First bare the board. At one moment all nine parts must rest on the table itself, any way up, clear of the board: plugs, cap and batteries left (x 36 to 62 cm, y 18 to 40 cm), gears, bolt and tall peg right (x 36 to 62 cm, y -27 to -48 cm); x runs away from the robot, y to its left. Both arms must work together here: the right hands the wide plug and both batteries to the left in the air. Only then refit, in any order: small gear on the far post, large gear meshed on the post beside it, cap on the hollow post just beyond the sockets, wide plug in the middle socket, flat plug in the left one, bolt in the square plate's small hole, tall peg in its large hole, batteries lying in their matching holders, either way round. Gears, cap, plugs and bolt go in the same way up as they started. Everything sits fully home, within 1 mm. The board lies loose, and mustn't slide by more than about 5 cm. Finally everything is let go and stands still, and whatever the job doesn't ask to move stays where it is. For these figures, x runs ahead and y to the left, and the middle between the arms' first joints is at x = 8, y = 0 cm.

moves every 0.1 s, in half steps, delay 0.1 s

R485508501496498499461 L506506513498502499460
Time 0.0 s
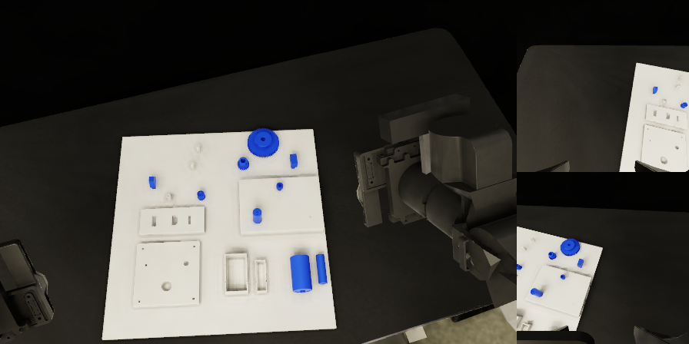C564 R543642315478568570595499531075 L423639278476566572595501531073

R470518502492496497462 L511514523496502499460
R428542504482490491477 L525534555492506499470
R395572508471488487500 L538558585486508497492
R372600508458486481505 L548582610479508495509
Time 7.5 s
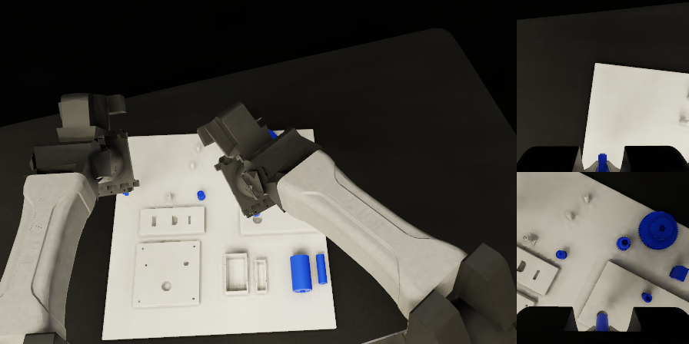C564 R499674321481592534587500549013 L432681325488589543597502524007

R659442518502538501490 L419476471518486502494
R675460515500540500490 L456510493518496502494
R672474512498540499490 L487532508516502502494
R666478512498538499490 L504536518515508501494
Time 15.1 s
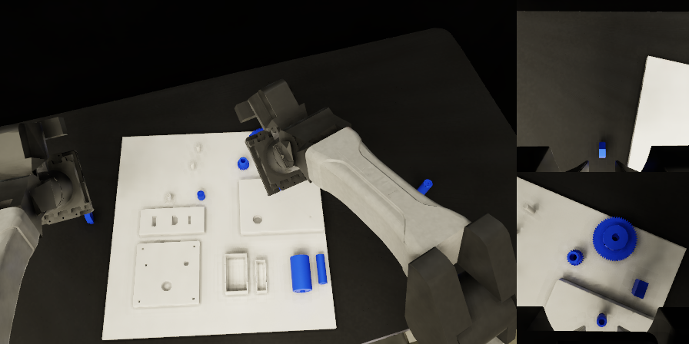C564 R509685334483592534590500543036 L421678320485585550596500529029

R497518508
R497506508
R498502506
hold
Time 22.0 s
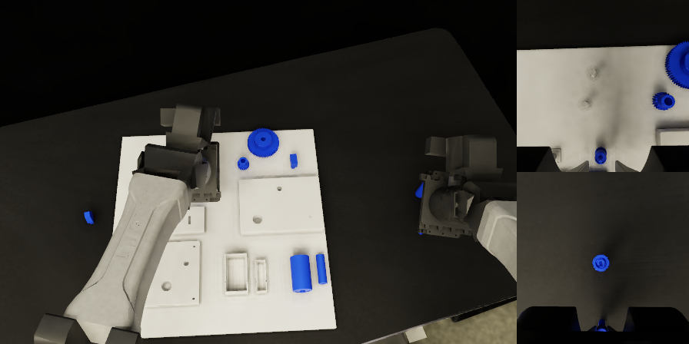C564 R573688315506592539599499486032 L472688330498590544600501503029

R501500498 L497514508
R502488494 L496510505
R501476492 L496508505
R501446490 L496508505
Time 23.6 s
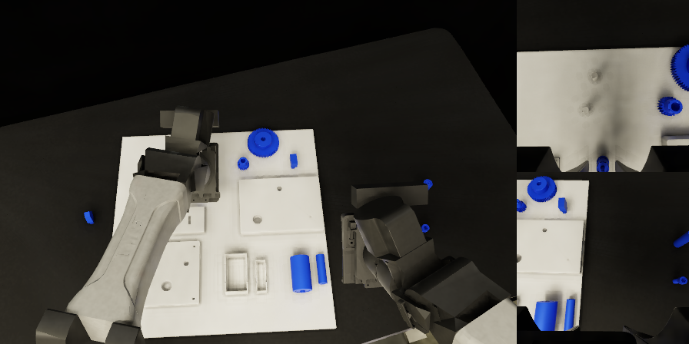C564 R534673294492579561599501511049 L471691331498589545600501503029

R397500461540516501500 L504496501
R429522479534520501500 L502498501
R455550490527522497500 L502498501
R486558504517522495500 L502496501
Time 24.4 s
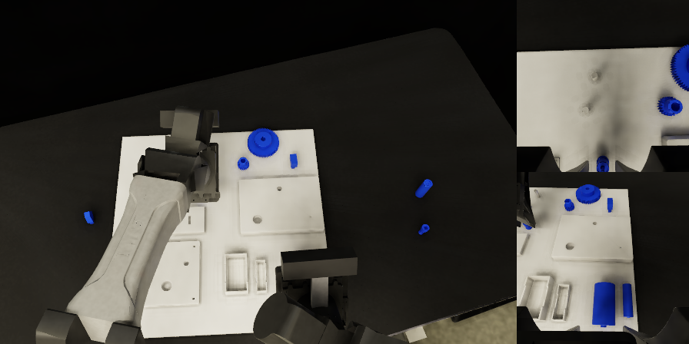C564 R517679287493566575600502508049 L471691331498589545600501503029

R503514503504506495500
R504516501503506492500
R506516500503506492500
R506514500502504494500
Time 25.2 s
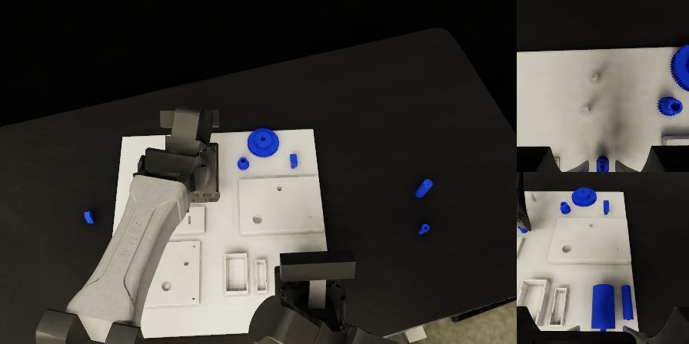C564 R517680287496564577600500505049 L471691331498589545600501503029

hold
hold
R500510506 L500500500500500500486
R502520513 L500500500500500500486
R500528517 L498500499500500500481
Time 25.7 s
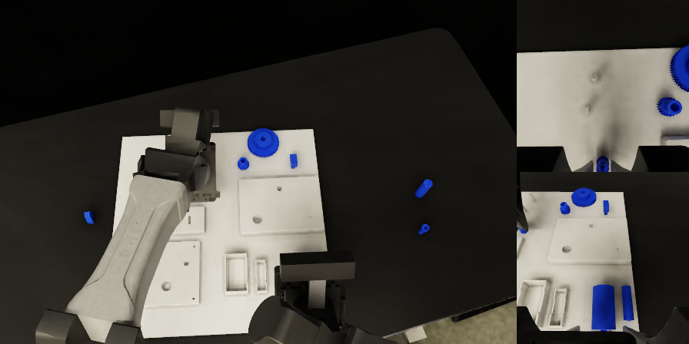C564 R517681287496564577600500505049 L471690331498589546600501503012

R500530519 L498502499500500500488
R498526518 L498502499500500500490
R495520515 L500502500500500500490
R492516512 L500500500500500500490
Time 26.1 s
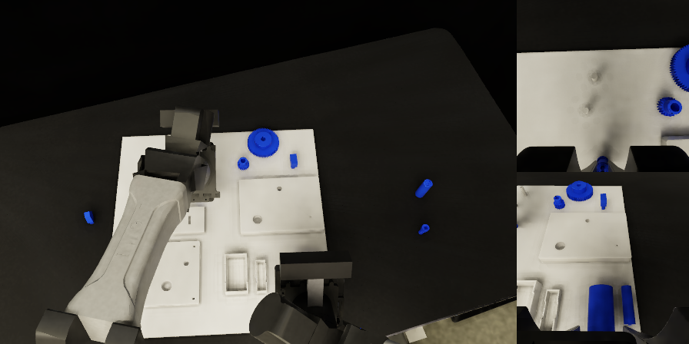C564 R518687289497564577600499504049 L471690331498589546600501503011

R492514510
R495510507
R497506503
R497504501496496499500
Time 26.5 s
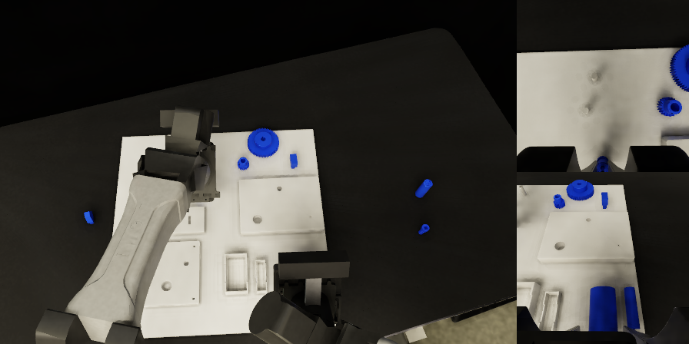C564 R517688290497563578600500504049 L471690331498589546600501503011

R497502501496496499500
R499502502494496498500
R499500502496496499500
hold
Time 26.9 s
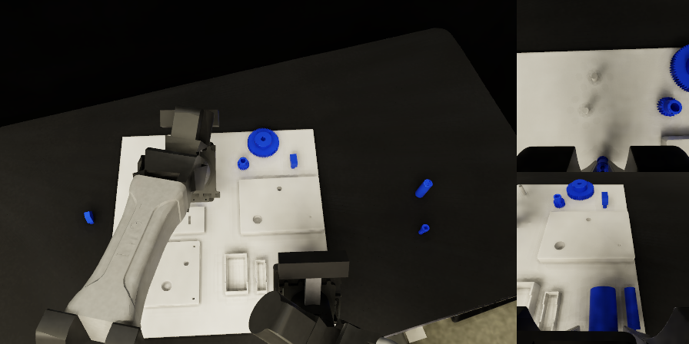C564 R517688290497563577600500504049 L471690331498589546600501503011

hold
R496498501
R496498501
R497498501
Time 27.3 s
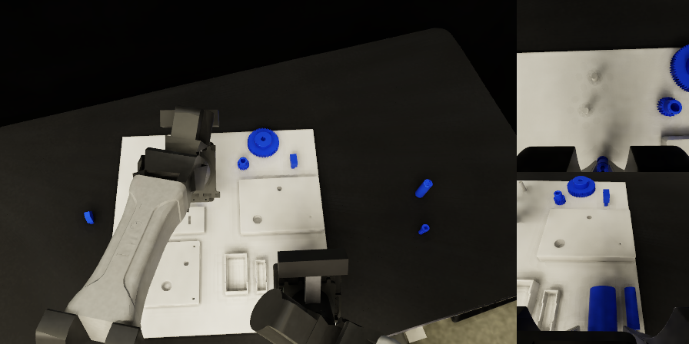C564 R517689290496564576600499506049 L471690331498589546600501503011

R497496501
R499498502500500500486 L498488499
R502500501500502500486 L498476499
R502500501500502500481 L498444499
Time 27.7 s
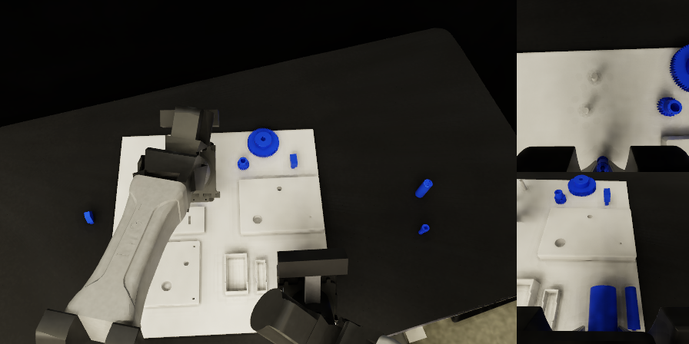C564 R517689290496565576600499506033 L471690332498589546600501503011

R500500500500502500485 L497416497
R502500501500502500487 L471416486497496501490
R500500500500502500489 L447438471493492502490
R500500500500502500489 L396478446487486502490
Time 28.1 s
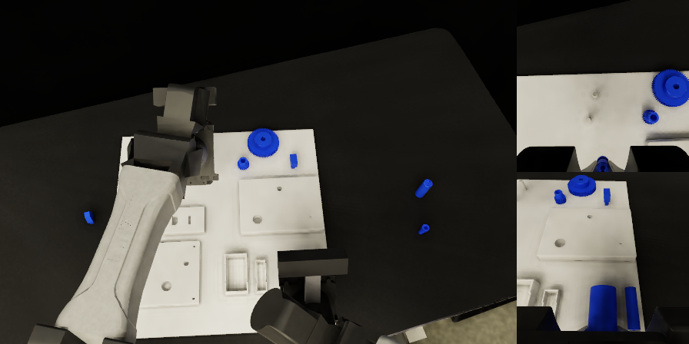C564 R517689290496565576600499506030 L471678335498586551600500503011

R500500500500502500489 L359482437489480502490
L336474436494478500490
L333462451504478499490
L341460463511480500490
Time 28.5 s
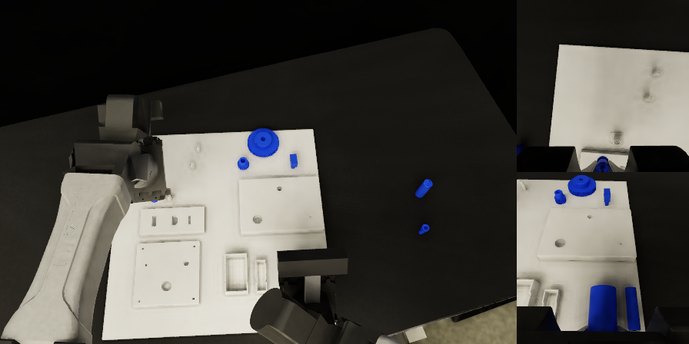C564 R517689290496565576600499506030 L444679324490591540598503518011

L350466468511482500490
L356472470511484500490
L355476466511484500490
L368482464509486499490
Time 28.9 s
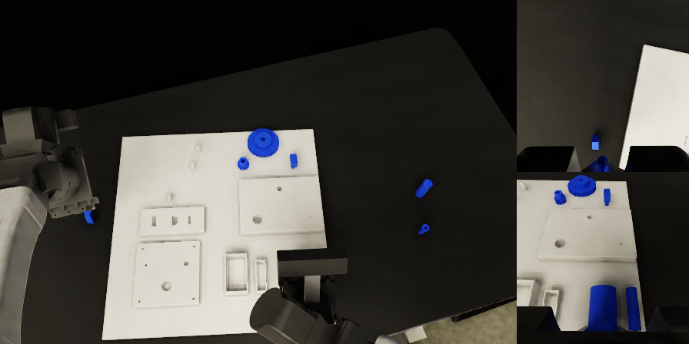C564 R517689290496565576600500506030 L421678319486591540596502529011

L382484469508488501490
L423510483510494501490
L457542495508500501490
L489562502506502500490
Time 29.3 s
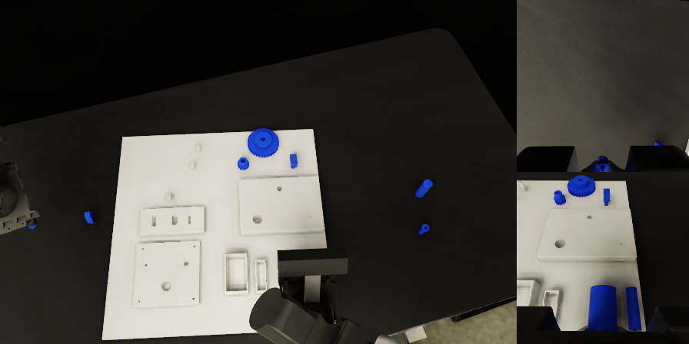C564 R517689290496565576600500505030 L399681312481590539592502540011

L506562508507504498490
L505548515508504501490
L504536514508504501490
L502524513506502500490
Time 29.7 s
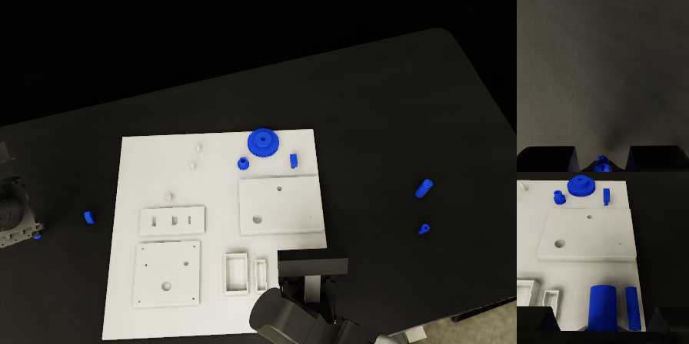C564 R517689290496565576600500505030 L399689312481590540592502539011

L506518508
L507518505
L508518501
L509520499
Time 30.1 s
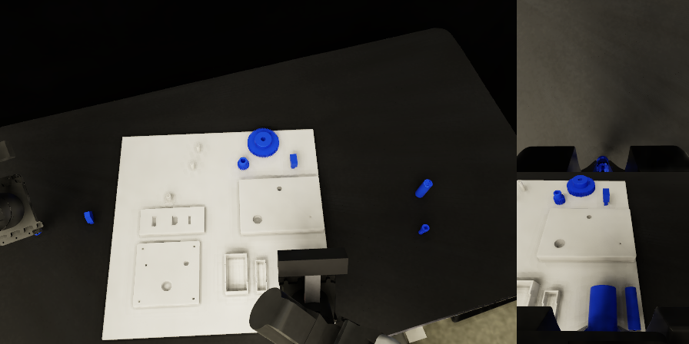C564 R517689290496565576600500505030 L399689313481589542592502539011

L510520497
L510518497
L507514498
L504508499
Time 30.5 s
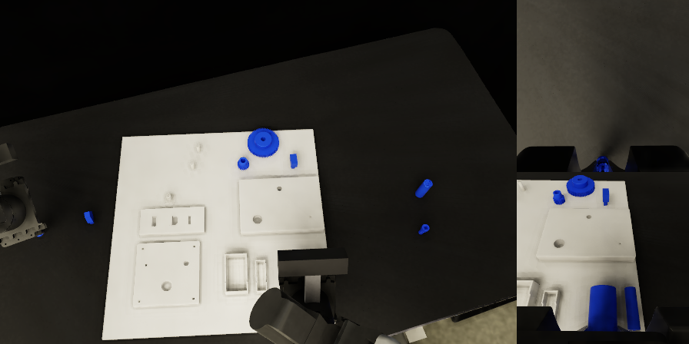C564 R517689290497565576600499505030 L399690313482589542592501538011

L504506501
L504504501
L502502501
L502500501
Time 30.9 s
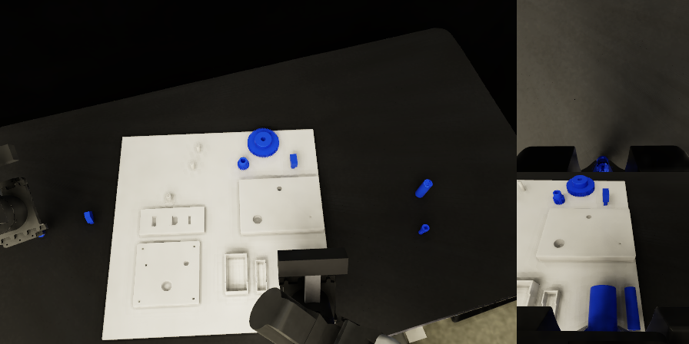C564 R517689290497565576600499505030 L399691313482589542592501538011

hold
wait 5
R500488500 L498504499
R500478500 L498508499
R498446499 L498508499
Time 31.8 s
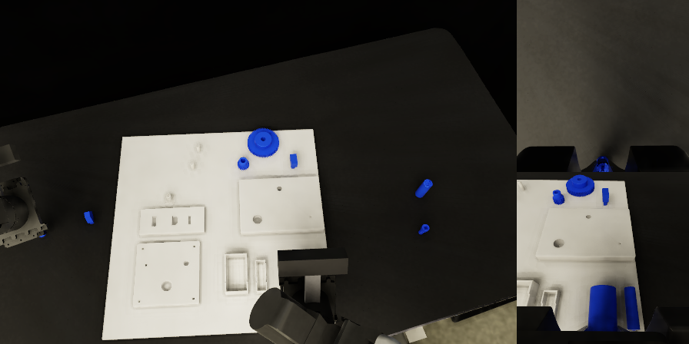C564 R518689290498565576600498505030 L400691313482589542593501538011

R496416501 L498508499
R485392505504490508490 L499506497499500502524
R480388508506480508490 L499504497499500502524
R472424507503456503490 L499502497499500502521
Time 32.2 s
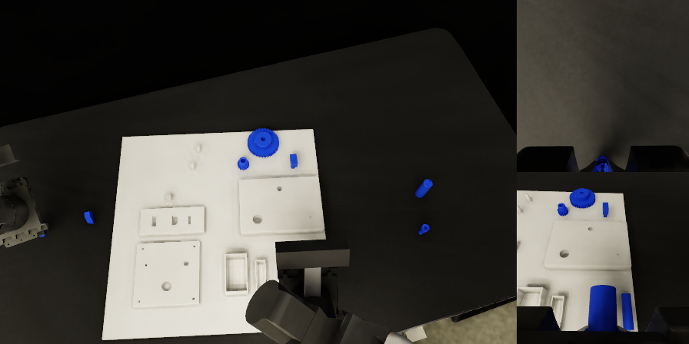C564 R516678291496564576600498506030 L400692313482589542593501538023

R464458506498436499490 L498498499
R451480508496414499490 L498482499
R430480513499400504490 L498468499
R412476514503388510490 L499432496
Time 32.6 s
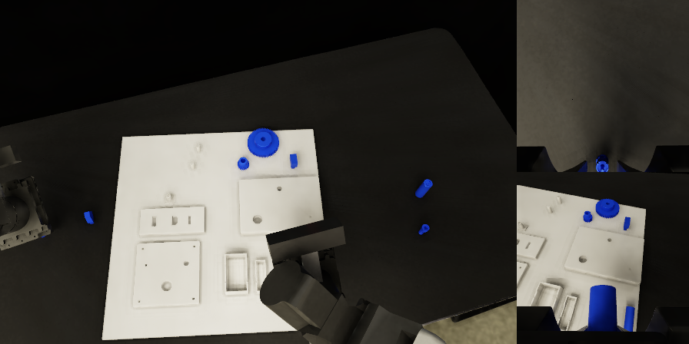C564 R514673293477568569593496535030 L400692313482589542593501538033

R407472512507382511490 L500396494
R402472512508378513490 L506366496502502501500
R398470513508376513490 L512350496506506500500
R395462514509376516490 L536374481510522497524
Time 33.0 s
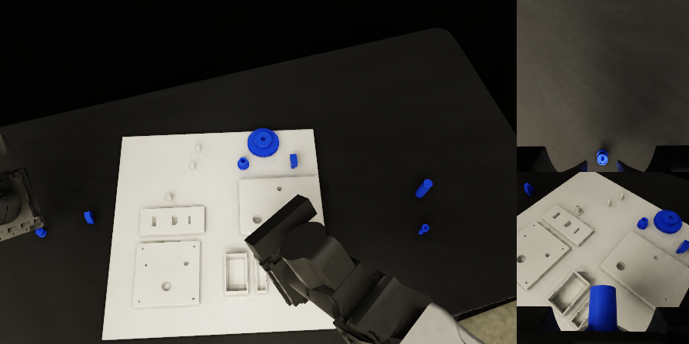C564 R507674295451572550570498571030 L399683314482589542593501538033

R398456513510376519490 L561402466513538494524
R409462504509378518490 L591422454520562490513
R425472495505380515490 L612438453528580487500
R442482484502394511490 L618444465539592486500
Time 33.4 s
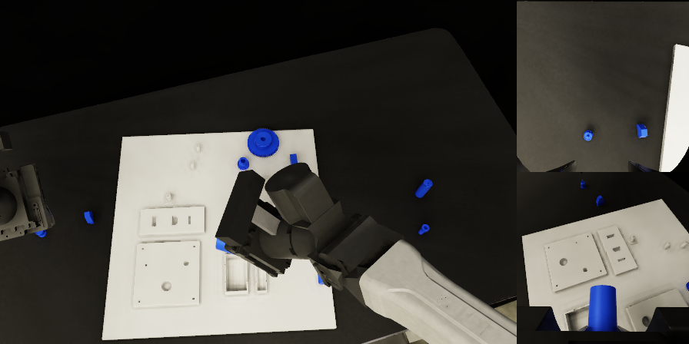C564 R491669301428568512516499599030 L410675307499588548598493516058

R457486478499406508490 L619440481549598488500
R473490474499428508490 L620434485555600488500
R483490477497446509490 L622432486558600487500
R495494479497466509490 L623432482558602487500
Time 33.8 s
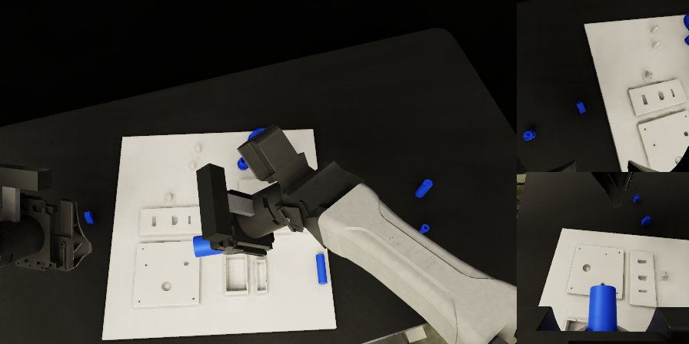C564 R485668300428568485479499598030 L429673301533577554593482469058

R496494486497480509490 L624436478556602486500
R496492492499488508490 L625440470554600485500
R494490498499492508490 L628446456550600484500
R491490501500494511490 L626452449544592484500
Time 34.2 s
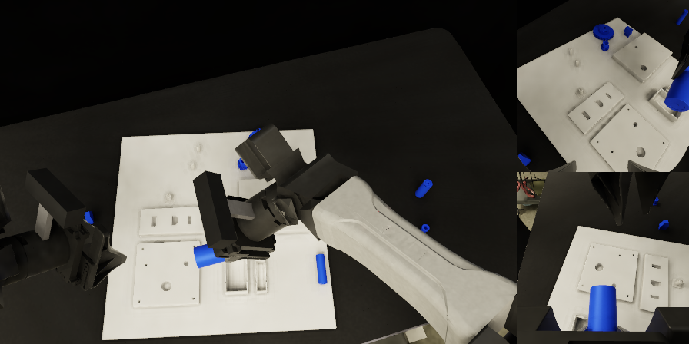C564 R486669298430568479473501596030 L446669299564561547566488425058

R490488505500494511490 L620456449538582484500
R490490505501496509490 L609464467528560487500
R492492506502498507490 L599472484519540488500
R494496504 L573480498511520493500
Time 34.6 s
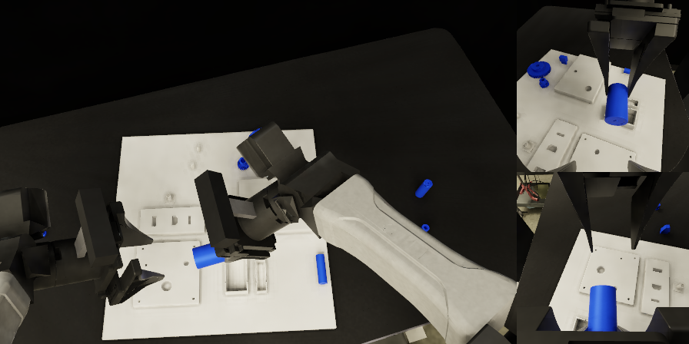C564 R485668298428566478471501596030 L465666295582550529535497406058

R496498505 L549486507508508496500
R496500505 L521488507
R498500506 L504486508
R498500506 L498482506
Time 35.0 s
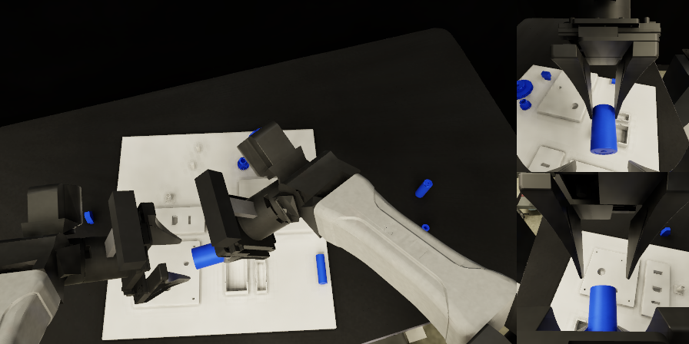C564 R485667298428565477471501596030 L471666295584548526530499405058

R498500506 L499482502
R499500504 L498484499
L498484499
L499484497
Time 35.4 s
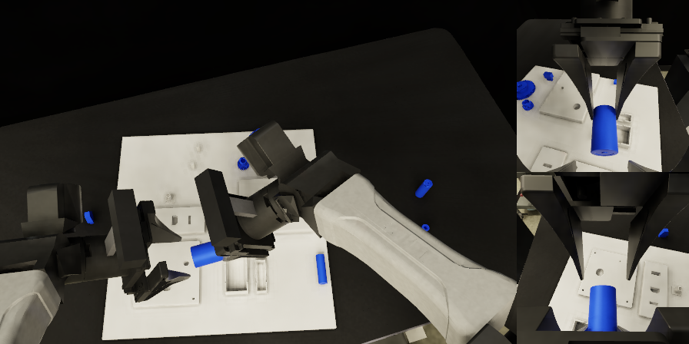C564 R485667298427565478471500596030 L471666295584548526531499405058

L498484499
L498486499
L498486499
L500490500
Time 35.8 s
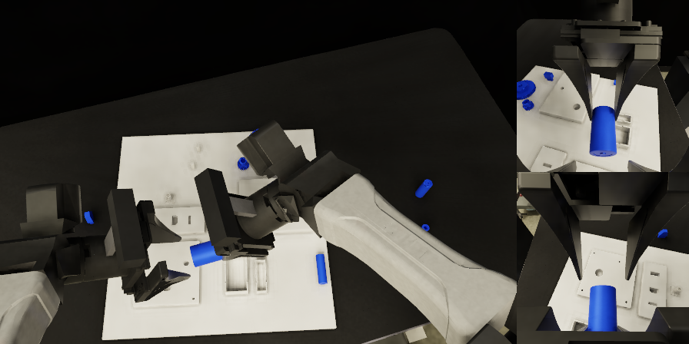C564 R484667298427565478471499596030 L471665295583548527531499405058

L500494500
hold
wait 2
L510506501501502496500
L518510504503502492500
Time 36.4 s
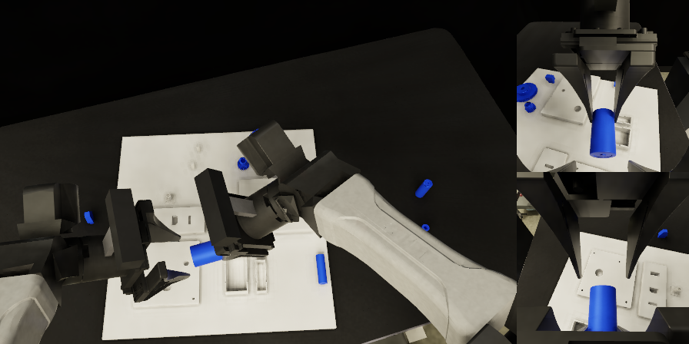C564 R484667298427565478471499596030 L471664295584547527531500405058

L527516507503502491500
L536516511503504491500
L537510515505504493500
L534506516
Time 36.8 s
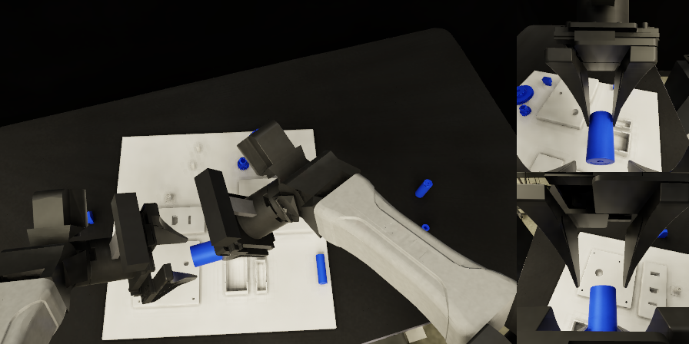C564 R484667298427565478471499596030 L475666296586544527530500405058

L521506514
L510508508
L504508506
L504510501
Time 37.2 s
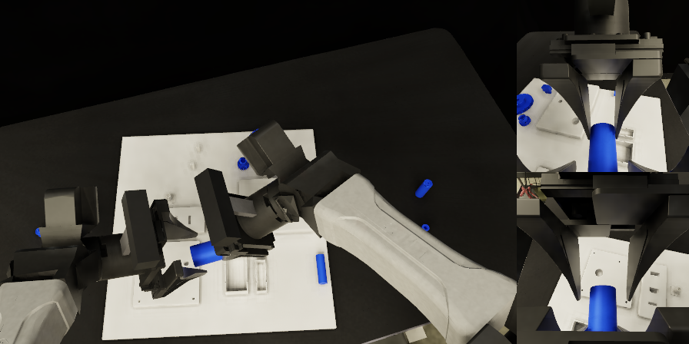C564 R484667298427565478471499596030 L477666297586542528530502405058

L504510501
L504510501
L504510499
L504510499
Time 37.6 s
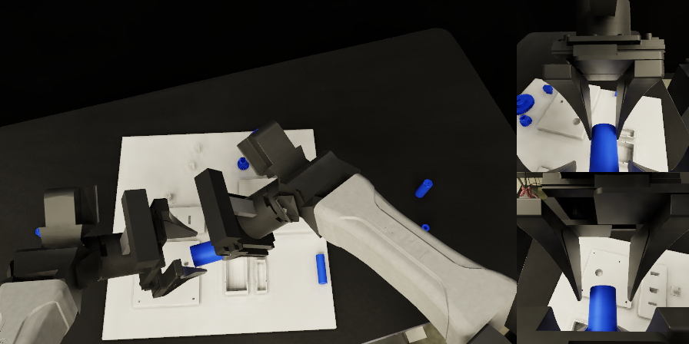C564 R484667298427565478471499596030 L477666297586542528530502405058

L503510499
L500510500
L500510500
L500510500
L500508500
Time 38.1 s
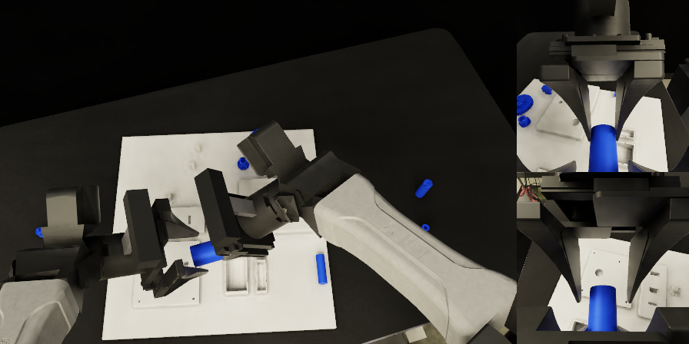C564 R484667298427565478471499596030 L477667297586542527530501404058

L500504500
hold
L500500500499500502478
L500500500499500502478
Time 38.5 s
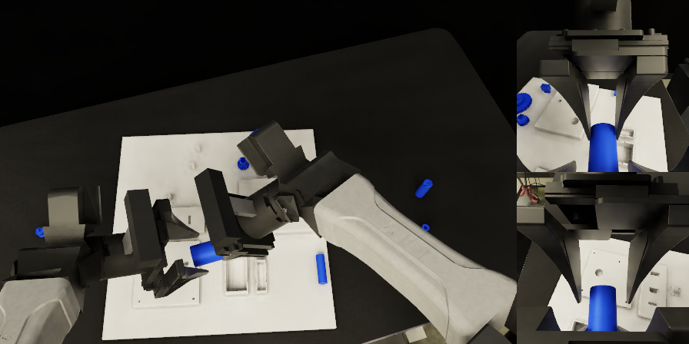C564 R484667298427565478471499596030 L477667297586542527530501404045

L500500500499500502474
L498500499499500502487
L498500499499500502488
L498498499499500502490
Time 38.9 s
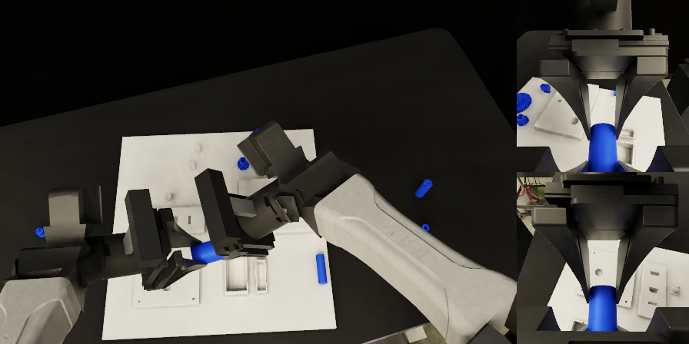C564 R484667299427565478471499596030 L478667297586542527530500404030

L498500499499500502490
L498498499499500502490
R500500500500500500526 L498500499
R498498499500500500526
R498498499500500500520
